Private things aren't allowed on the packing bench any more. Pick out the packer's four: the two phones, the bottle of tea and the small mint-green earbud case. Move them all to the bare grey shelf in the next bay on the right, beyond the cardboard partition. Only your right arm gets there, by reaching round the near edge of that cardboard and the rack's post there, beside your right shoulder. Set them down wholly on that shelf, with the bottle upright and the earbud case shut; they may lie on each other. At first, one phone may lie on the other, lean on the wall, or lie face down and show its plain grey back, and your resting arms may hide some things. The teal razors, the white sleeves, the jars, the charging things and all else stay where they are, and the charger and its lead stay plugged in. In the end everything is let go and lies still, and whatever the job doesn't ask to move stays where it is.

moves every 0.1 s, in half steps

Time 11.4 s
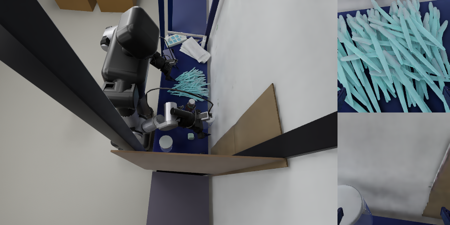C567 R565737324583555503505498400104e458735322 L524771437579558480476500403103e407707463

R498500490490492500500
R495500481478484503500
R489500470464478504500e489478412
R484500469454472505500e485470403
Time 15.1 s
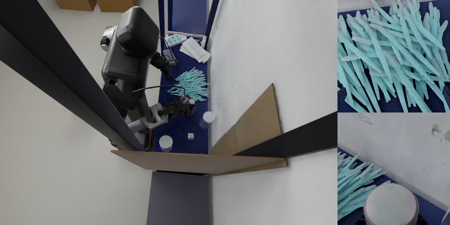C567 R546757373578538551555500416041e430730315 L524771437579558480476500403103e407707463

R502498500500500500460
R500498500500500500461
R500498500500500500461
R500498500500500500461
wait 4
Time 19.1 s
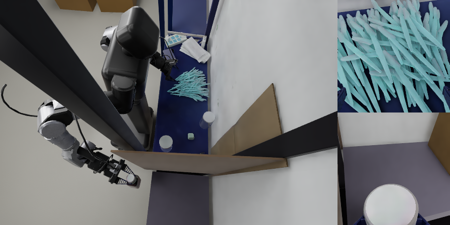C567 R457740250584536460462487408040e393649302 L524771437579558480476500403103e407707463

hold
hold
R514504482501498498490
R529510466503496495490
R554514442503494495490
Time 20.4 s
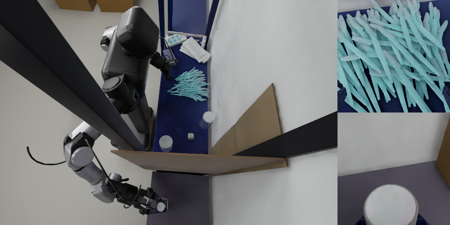C567 R500748216588534467466498406040e416668275 L524771437579558480476500403103e407707463

R613490438502504500490
R613490447502504501490
R611488449502506501490
R590498464500508502490
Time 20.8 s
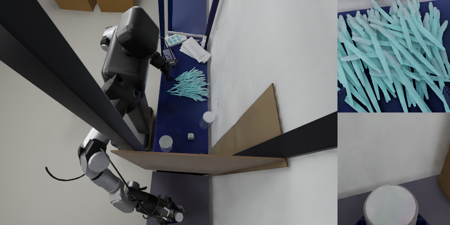C567 R522747206586537465462500408040e430673269 L524771437579558480476500403103e407707463

R571510477500508502490
R549532488502506500490
R537540493500506500490
R518538496
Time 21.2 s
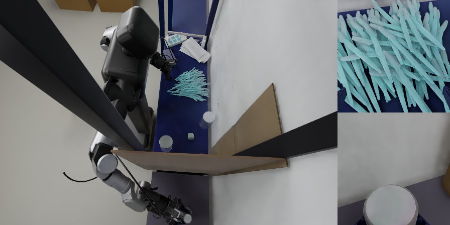C567 R530755204584538461457501410040e436681269 L524771437579558480476500403103e407707463

R510524498
R505510497
hold
R503492497
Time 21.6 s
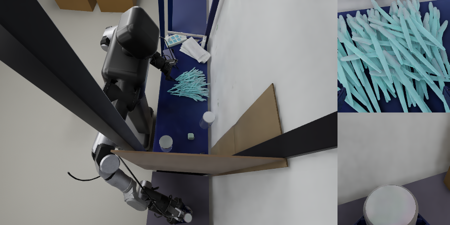C567 R531757204584538461457501410040e437684269 L524771437579558480476500403103e407707463

R503494497
R503494497
R503494497
R501494498
R502496500
hold
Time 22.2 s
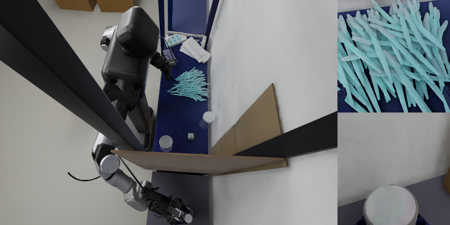C567 R531756203584538460457500410040e437684269 L524771437579558480476500403103e407707463

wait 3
R498504500
R500504500
R500506500
R500506500
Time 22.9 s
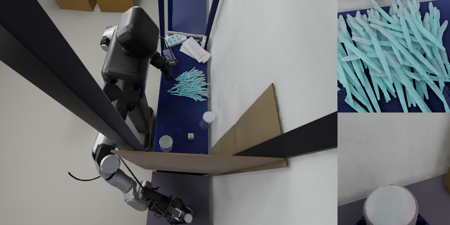C567 R531757203584538460457500410040e438684269 L524771437579558480476500403103e407707463

R500506500
R500506500
R502506500
R500506500
